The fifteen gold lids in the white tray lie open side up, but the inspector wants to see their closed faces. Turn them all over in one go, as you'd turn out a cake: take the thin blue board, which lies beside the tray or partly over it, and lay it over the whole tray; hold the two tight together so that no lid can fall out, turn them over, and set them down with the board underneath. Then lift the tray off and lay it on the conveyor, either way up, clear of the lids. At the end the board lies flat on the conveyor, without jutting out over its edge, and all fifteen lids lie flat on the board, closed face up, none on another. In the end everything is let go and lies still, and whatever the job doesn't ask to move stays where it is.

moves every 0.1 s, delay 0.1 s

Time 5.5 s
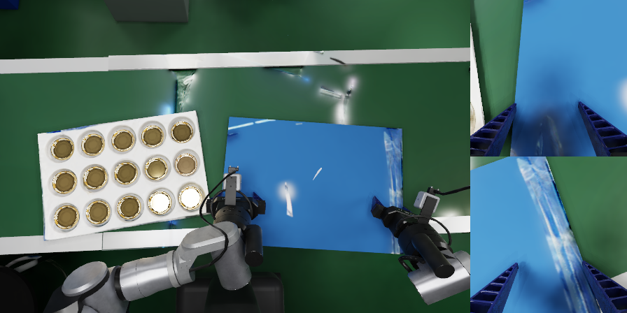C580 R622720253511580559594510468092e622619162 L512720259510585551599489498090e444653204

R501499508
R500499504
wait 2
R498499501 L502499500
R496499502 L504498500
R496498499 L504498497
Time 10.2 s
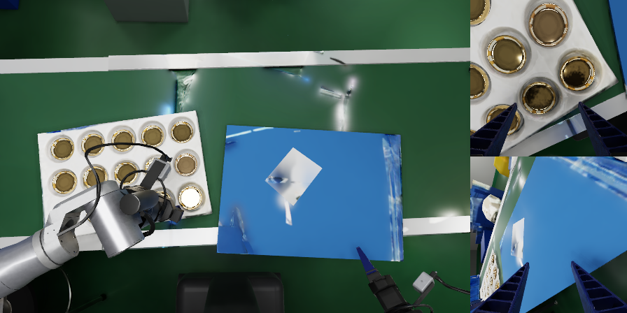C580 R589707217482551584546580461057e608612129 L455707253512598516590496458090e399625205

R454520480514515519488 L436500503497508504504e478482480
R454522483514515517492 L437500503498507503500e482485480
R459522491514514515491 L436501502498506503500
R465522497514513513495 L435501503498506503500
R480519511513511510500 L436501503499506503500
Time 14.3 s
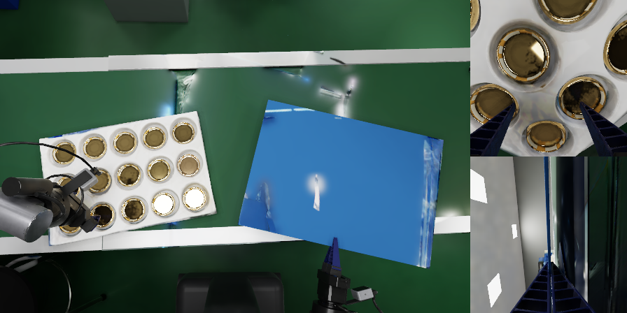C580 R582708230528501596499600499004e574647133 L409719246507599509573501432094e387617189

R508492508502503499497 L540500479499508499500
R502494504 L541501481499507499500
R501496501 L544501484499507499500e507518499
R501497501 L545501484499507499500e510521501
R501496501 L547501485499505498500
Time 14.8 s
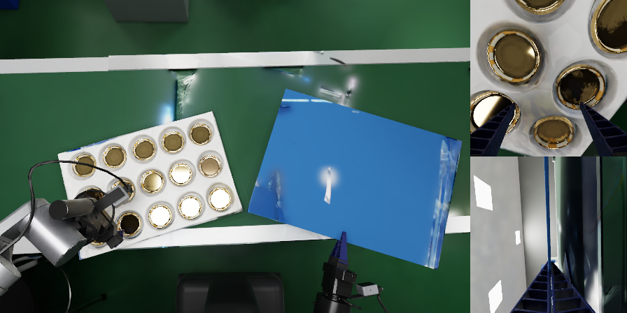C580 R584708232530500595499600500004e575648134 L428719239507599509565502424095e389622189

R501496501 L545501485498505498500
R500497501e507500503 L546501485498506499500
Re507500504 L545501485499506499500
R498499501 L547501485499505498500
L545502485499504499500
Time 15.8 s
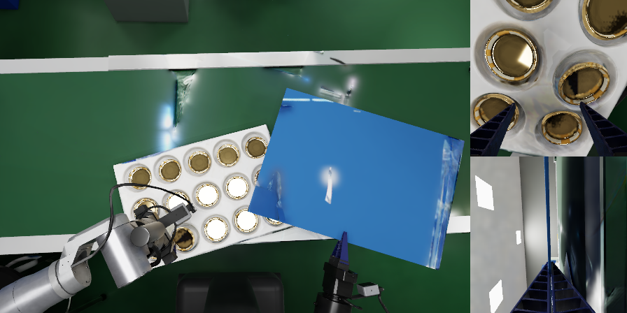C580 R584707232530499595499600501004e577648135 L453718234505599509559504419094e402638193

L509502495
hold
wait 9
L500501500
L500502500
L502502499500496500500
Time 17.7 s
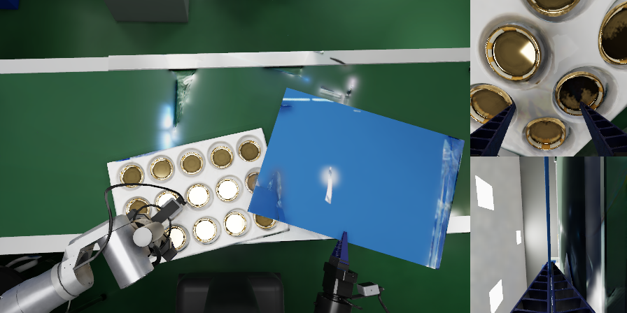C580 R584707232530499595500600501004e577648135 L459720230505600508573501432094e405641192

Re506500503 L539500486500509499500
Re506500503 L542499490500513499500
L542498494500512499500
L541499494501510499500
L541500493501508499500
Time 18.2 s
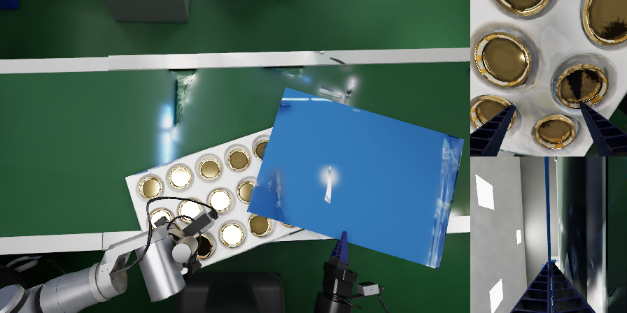C580 R584706233530499595500600501004e578648136 L478720225507600507560501420094e417648197

L541500491500507499500
L540500490500504499500
L539500490
L531500491e524502512
L522500494e516498513
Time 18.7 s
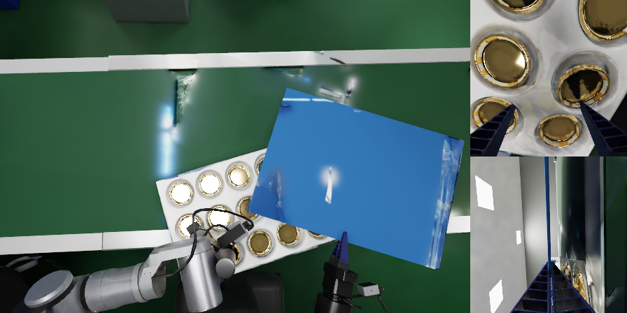C580 R584707232530499595499600501004e578648136 L496720220508599506556500417094e430652201

L511500498
L506499499
L502500500
L502500500
L502500500
L502499500
L502499500
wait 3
L499498504500487500500
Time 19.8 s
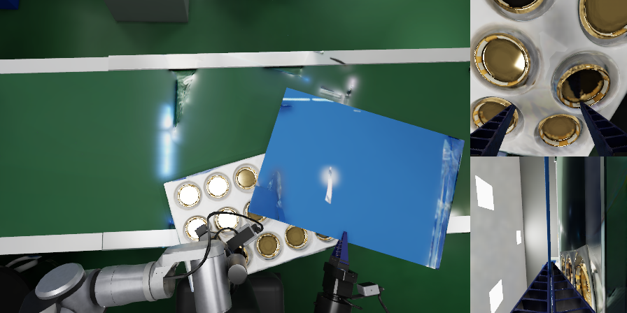C580 R584707232530499595500600501004e578648136 L499720219508599506555501417094e433652203

L496497508500473500500
L494484507500481500500
L493471503500494501500
L493467504e492485523
L490471506e488481526
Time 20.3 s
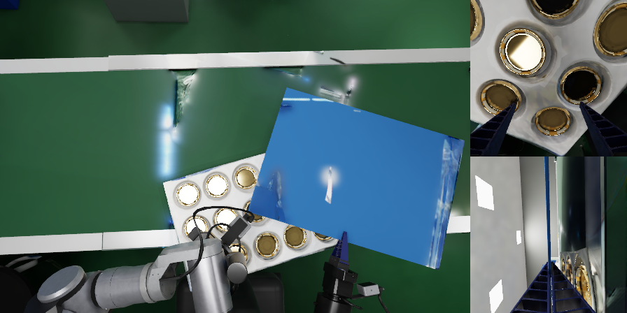C580 R584707232530499595500600501004e578648136 L498710220508599507574499433094e434652203

L491484508
L496494504
L497499501
L497500501
L497500501
L497500502
L498500501
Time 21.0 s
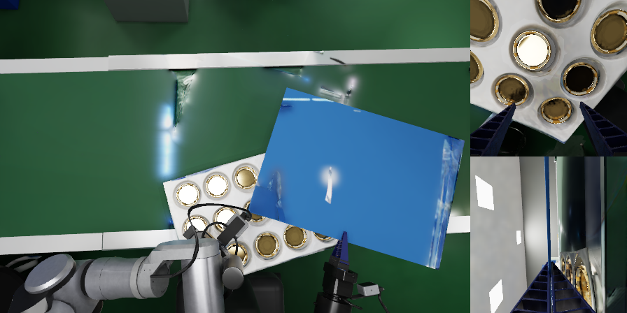C580 R584707232530499595500600501004e578648136 L496706222507599508573500432094e431648208

hold
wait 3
R494500496500498500497 L493498503
R487500493499495500497 L486496505501500499500
R471501485499490501497 L471491511502499498500e463480505
R459500479499486501497 L461487515503499497500e450471503
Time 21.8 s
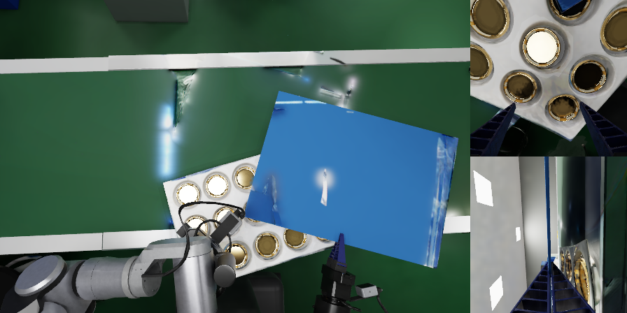C580 R579706230523499597500600501004e580647134 L489705224508599509574500433094e423644207

R450502473498483500497 L451484522505499497500
R448501471497481500497 L450483520504499496500
R446501470497481500497 L447483520504498496500
R446500471498481501497 L447483520505498496500
R449501472498482500497 L446484520505498496500
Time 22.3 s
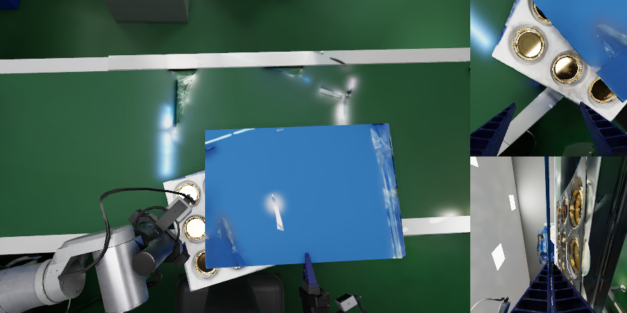C580 R552706216490502599500600498004e582644132 L463696235514598517575501434094e397625200

R453502474498483500497 L447484520504498496500
R466509481498489500497 L446483521504498497500
R477516487499494500497e486509504 L444484522504498497500
R487518494e483512506 L443484522505497497500
R495518497 L442484523505497497500e491454477
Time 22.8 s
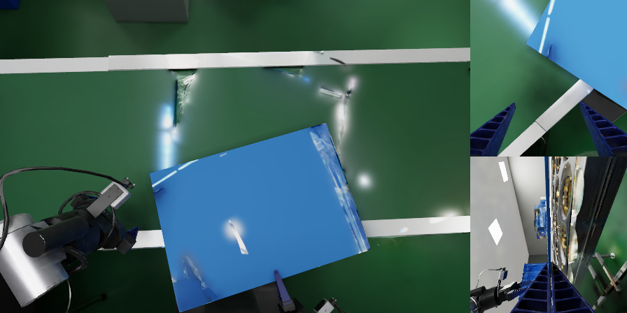C580 R536711207472505596501600496004e581645133 L436687245520595525576501436094e382600186

R499510500499500500540 L446486521504497498500e497462483
R499504500499500500540 L448487520504496498500
R500500500499500500540 L462491514503498499500
R500501499500500500524 L473494510502498500500
R500506501500500500511 L489498504
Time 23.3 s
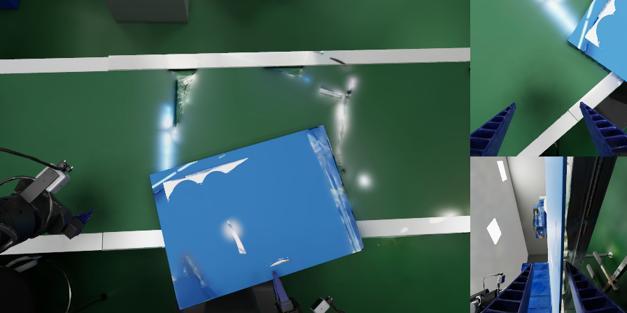C580 R536713207472505596502600496054e578648135 L415682253523592531578501437094e381583180

R498511503 L495499503
R496511512499500500500
R494511519498499500500
R494506526498499500500
R493502528
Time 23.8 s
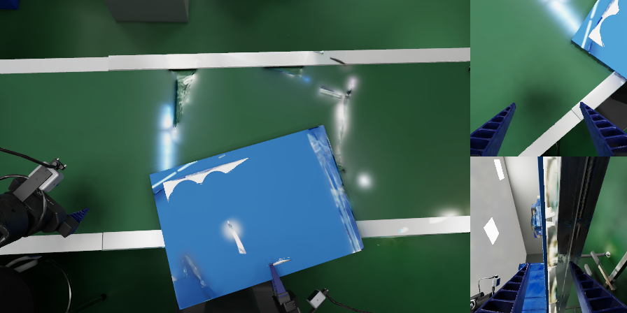C580 R533719213471508595502600493057e576650139 L414681254523592531578502438094e381582180

R494499523499500499500
R496500517
R499499508
R500500503
hold
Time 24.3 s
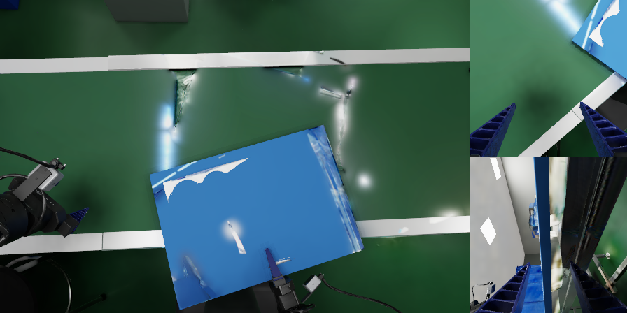C580 R532719220471509595503600492057e577651140 L414681254523592531578502438094e381582180

hold
R500500500500500500460
R500500500500500500460
R500500500500500500460
R500500500500500500476
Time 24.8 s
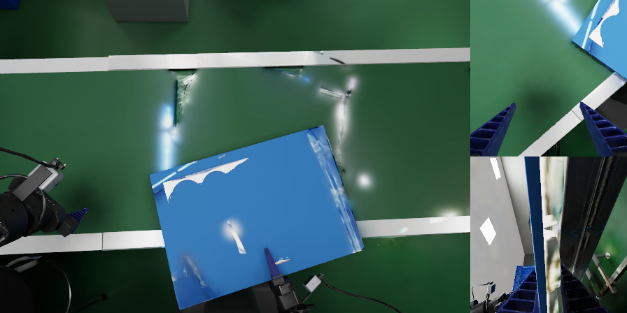C580 R532719220471509595503600492023e578651140 L414681254523592531578502438094e381582180

R500500500500500500478
R500500500500500500478
R500500500500500500478
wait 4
R500493501
R500485502
R499475506498499500490
R499468509497498500479
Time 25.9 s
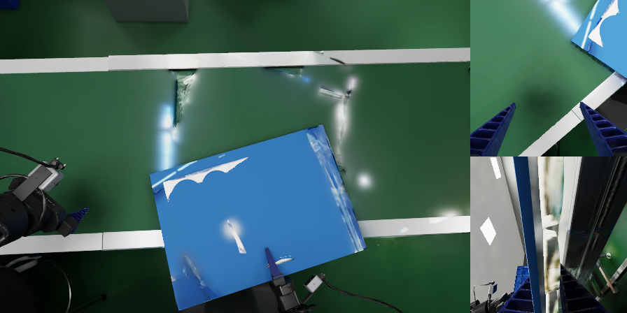C580 R532714222470511595504599490021e582647138 L414681254523592531578502438094e381582180

R500463519497495500480
R501460528497492500480
R503455541496488499490
R502454547495486498490
R503450552495485498490
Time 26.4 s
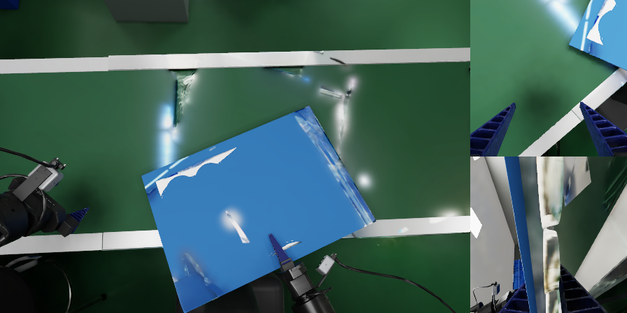C580 R533698236455523586510597479020e600636140 L414681254523592531578502438094e381582180

R502450551495484498490
R503450550495485495490
R502450549495486493490
R502448547494488492490
R503448546494489490490
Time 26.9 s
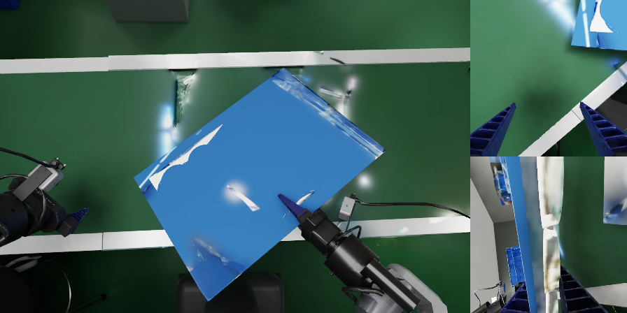C580 R536677259440542568526591467020e620620166 L414681254523592531578502438094e381582180

R504447542494492487490
R505448540493494485490
R505449534492495484490e497452549
R509449533493497483490e490467544
R513452524493495482490
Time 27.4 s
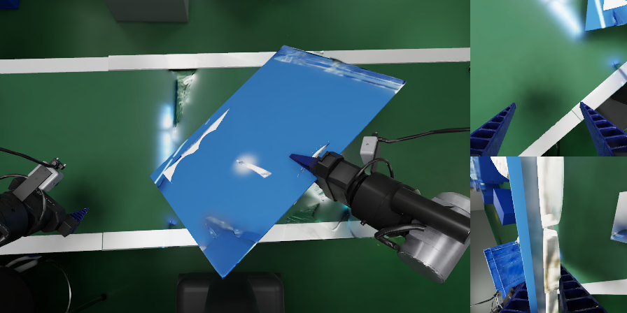C580 R540655277449568552552573456020e624597195 L414681254523592531578502438094e381582180

R516453518493492481490
R525455505494486479490
R532457495494481477490
R539466481495476478490
R540472471496472480490
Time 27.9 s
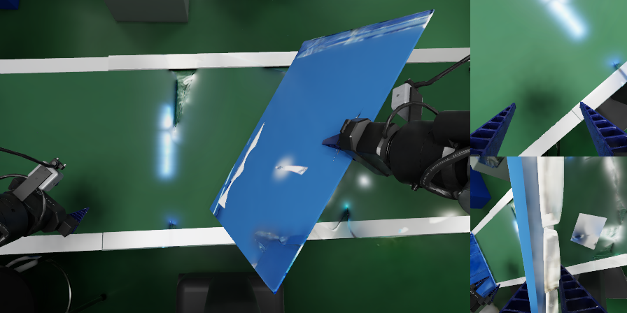C580 R554635274469591529588539472020e617587209 L414681254523592531578502438094e381582180

R540478470499469480490
R535480475502466481490
R525485485504464483490
R516488492506463485490
R507493503509464485490
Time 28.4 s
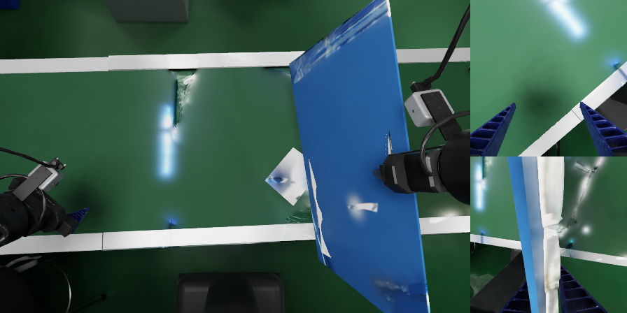C580 R570628263487598518594506534020e616580209 L414681254523592531578502438094e381582180

R504497510510464484490e497489500
R503504518512465482490e498490500
R507509524514468480490
R507522529518473479490
R506534532521478480490
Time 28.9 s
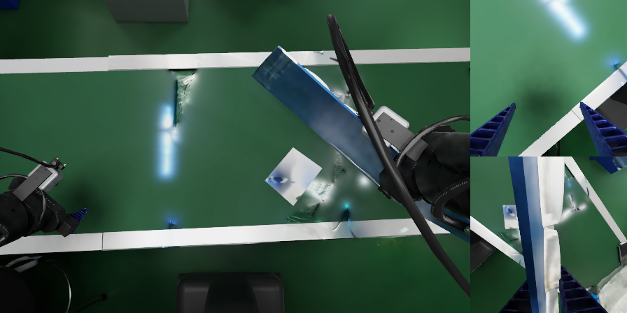C580 R574631274505591540554464576020e616580209 L414681254523592531578502438094e381582180

R502542522519483483490
R498542514517487486490
R495541508515490488490
R493540506514492490490
R493539504513493492490
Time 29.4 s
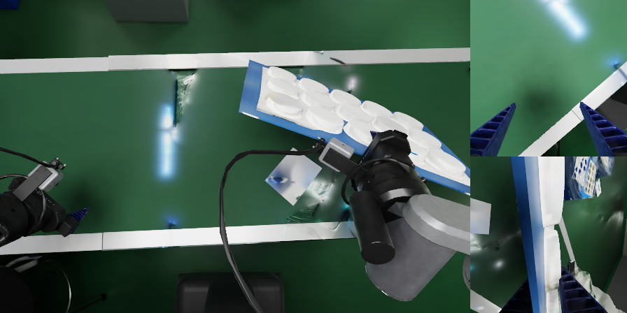C580 R573650284514570570524429566020e617591208 L414681254523592531578502438094e381582180

R495538502512494493490
R496538498512494494490
R497538494512494494490
R498539487511495494490
R499540483511495494490
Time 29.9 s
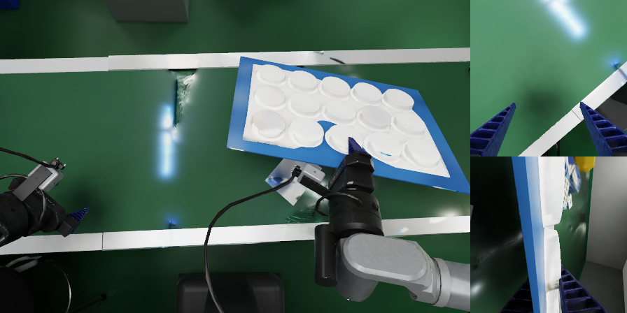C580 R571667284512549587508413548020e616610206 L414681254523592531578502438094e381582180

R501541474512495495490
R502542466512495496490e497541469
R504542455510495497490e497538463
R506540449509496498490
R506536446508496499490
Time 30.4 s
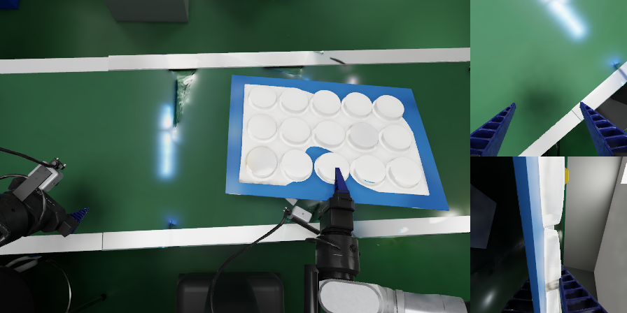C580 R571686266505528596500404528020e613628192 L414681254523592531578502438094e381582180

R505533445508495500490
R506531446508495500490e491523460
R506531446507495499490e488523457
R506527458506497499490
R505523470505498499490
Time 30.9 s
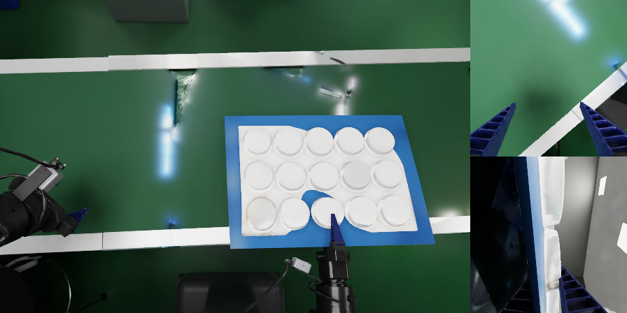C580 R572702240497515599500401515020e608640176 L414681254523592531578502438094e381582180

R503520483504499500490
R502521489503499500490
R501517494503499499490e483513484
R501515496503500499490e484512484
R504509498
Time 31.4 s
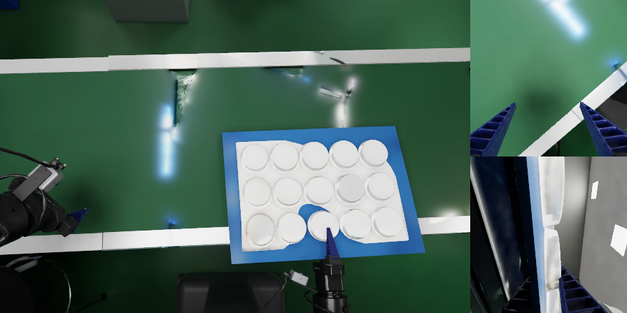C580 R572711234495509599500400509020e601647169 L414681254523592531578502438094e381582180

R502502500
R502500499
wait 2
R501496501498500500514
R501493502495500500514
R500492503491500500528
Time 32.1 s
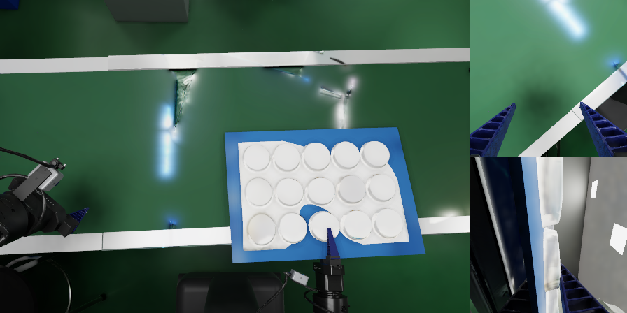C580 R573711235496512599499401512032e602645168 L414681254523592531578502438094e381582180

R498491505488499500518
R497496507482500500521
R497500509478500500512
R495500508477500501516
R496499506478500501510e521470509
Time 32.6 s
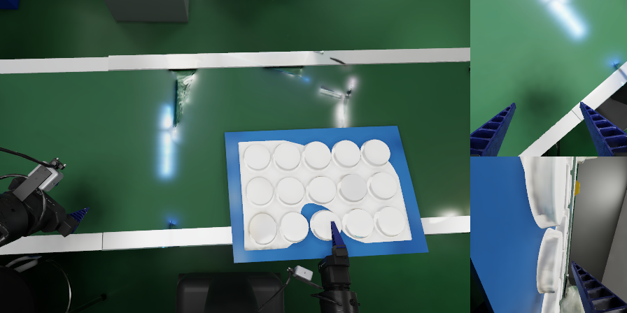C580 R574711237497545589497411545066e614634171 L414681254523592531578502438094e381582180

R495498491487499502506e512481496
R497497476495499502500
R500505465495500500500
R501506466495500500500
R500509467496500500500
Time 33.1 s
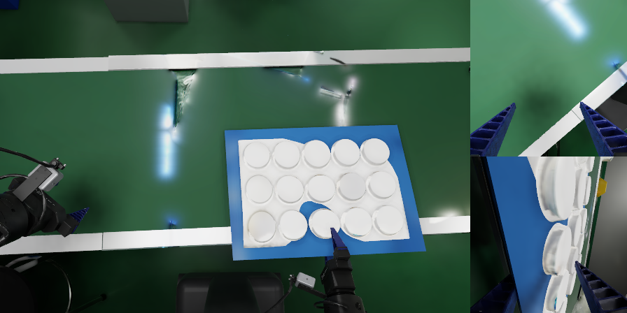C580 R573712227496558581497419558072e620626170 L414681254523592531578502438094e381583180

R501511467496500500500
R500492477492500500492 L507503501500502499500
R501471488489500499492 L514506502501504498500
R496467519490500501492e515468512 L531512503502509495500
R494476544491500501500e510476523 L544517505503513493500
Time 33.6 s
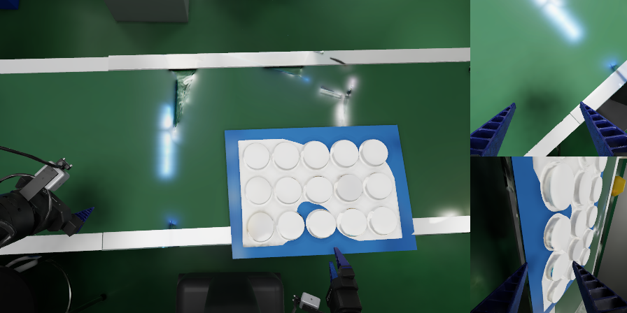C580 R575707219498571571496429570063e622619170 L420684255528591531574500433094e381591181

R494483562495500501500 L554521506503514492500
R493491564497499501500 L556521507503515492500
R494494565498499501500 L559520505502516492500
R496495565497499500500 L557518505502516493500
R496495565497499500500 L558517504502516495500e522545520
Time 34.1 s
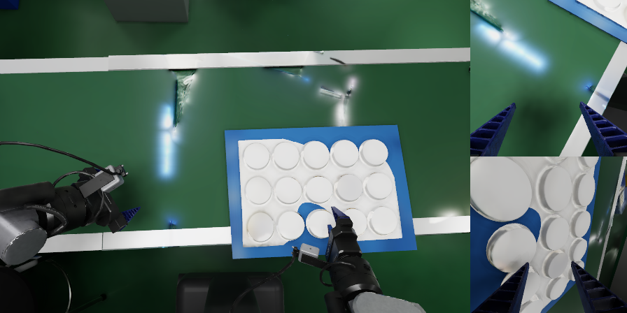C580 R572703249497578563497437578061e623614186 L449694257549584524552495415094e386614187

R496495566497500500500e489504532 L558517503502515495500e526542521
R497496565497500499494e486506532 L560515502502515495500
R497496565497500500494 L558515501502514497500
R498498564496500500500 L559514501503514497500
R499498565496501500500 L559514500503515496500
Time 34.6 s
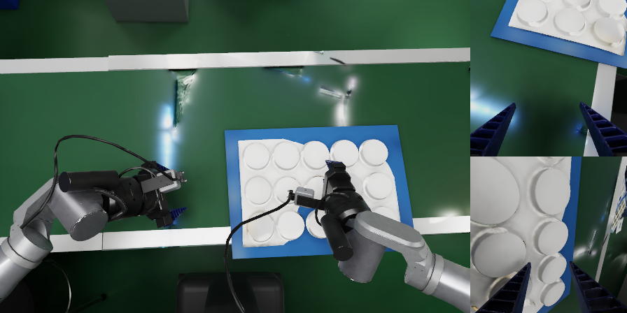C580 R570703280497583556496444583056e615616204 L480702258560579513527496404094e401632199

R499502559496501500500 L557515501502514497500
R500506553496501499500 L555516501502513497500e543522522
R500513545495500499500 L545519501502510499500e538518516
R500516543495500499500 L534524501501506500500
R503513532496501499500e470511520 L521521502501503501500
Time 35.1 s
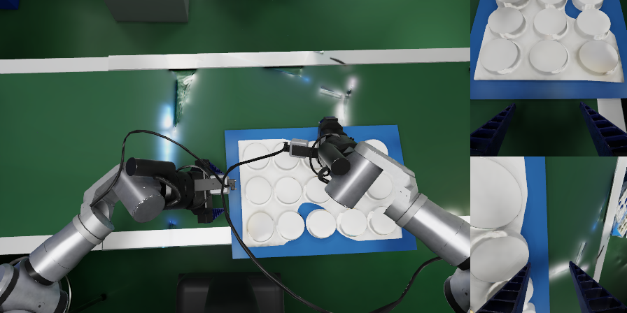C580 R568708305497588547495452588056e602618219 L506711259565576503506499400094e418642208

R503508523497501500500 L513517501
R502504511 L505509502
R501500505 L502504501
hold
hold
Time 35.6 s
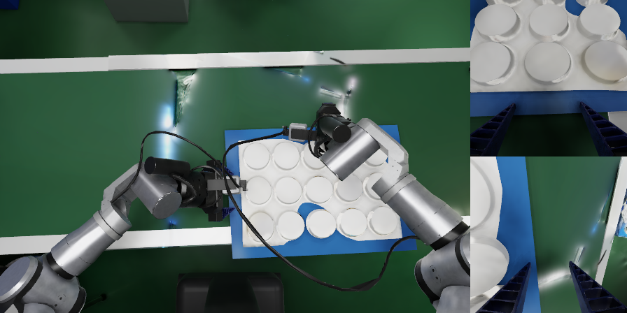C580 R569710310497589545496455589056e594620224 L509715259564577503505499400094e424644210

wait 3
R500506499 L500508500
R500511498 L501515499
R502516496 L500517498
R503517495 L500516498
R502515491 L500509499
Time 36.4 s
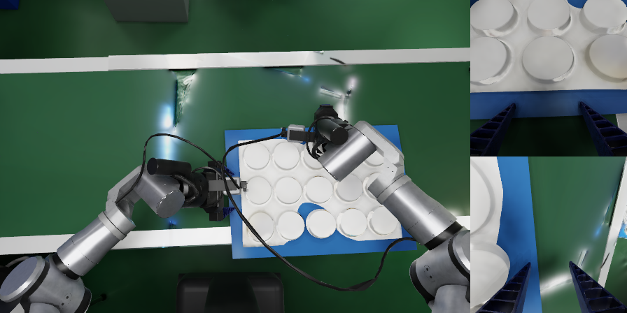C580 R569715310497589546496454589056e594622223 L510720259565576503505500400094e425645210

R502512488 L497507498e497495505
R501507481 L495506497e495494505
R502504474 L494506497
R502506467 L494506497
R502506465 L494506497
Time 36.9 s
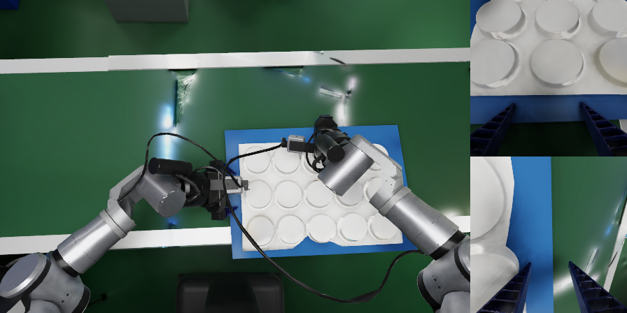C580 R569716302497588547496453588054e598623219 L511720260566575504505500400094e425644211

R502506468 L494506497
R502507472 L494506497e496495504
R502507481 L494506497e496495504
R502508487 L494506497
R502508490 L494506497
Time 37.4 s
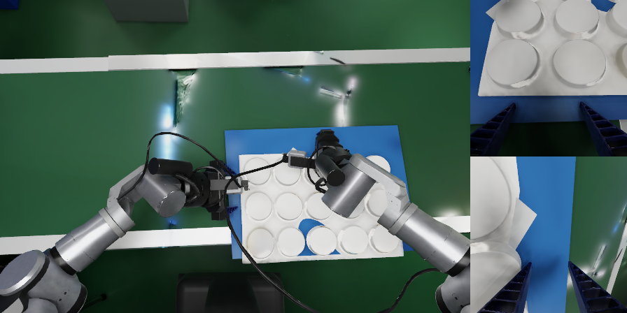C580 R570716295497588547495453588053e604623214 L511720260566575504505500400094e425643212

R502508490 L494506497
R502508490 L494506497
R502508491 L494506497
R502508491 L494506497
R502508490 L494506497
R502507488 L494506497
R502507485 L494506497
R502508486 L494506497
R502508489 L494506497
R502507492 L494506497
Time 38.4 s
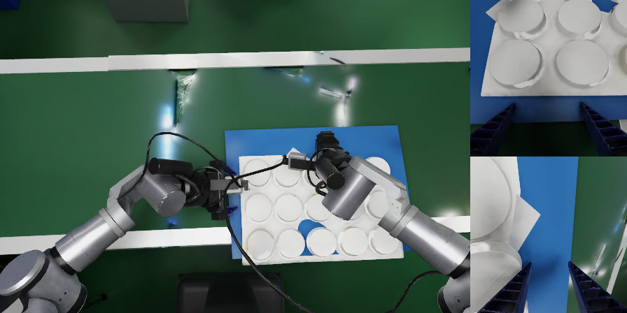C580 R570716294497588547495453588053e605622214 L511720260566575504505500400094e424642212

R502506494 L494506497
R502497496500501499500 L492499497
R502487498503501499500 L490492497e488490504
R503475484510501500500 L486477497e478484504
R504466470515501501500 L485464498501500501500
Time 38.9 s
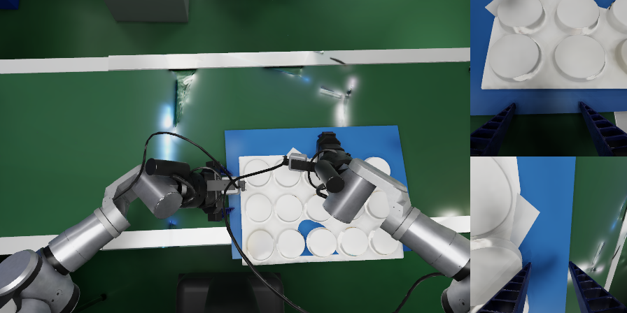C580 R571710293499584554497446584055e608622209 L507716259564577503506499400094e419638212

R504481449513500501500 L468462497501498504500
R505493443512500501500 L455463496501496505500
R507501438511501501500 L444465495500494507500
R508501441510501501500 L443465493500494507500
R508502442510501501500 L442464493500494507500e464470477
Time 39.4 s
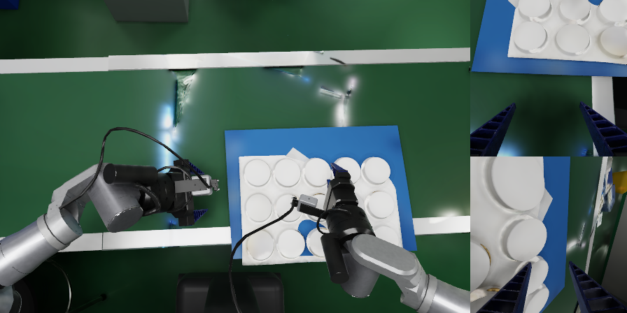C580 R575703267498568573498427568055e619621186 L484698257555583509514501401094e401624207

R509502443510501500500e504505445 L441465493499494507500e467469475
R509503442509502500500e501504445 L442465493499494507500
R511502444509503501500 L440466494499493508500
R511502442510502500496 L441466494499493507500
R512504439511501499500 L440466494498493507500
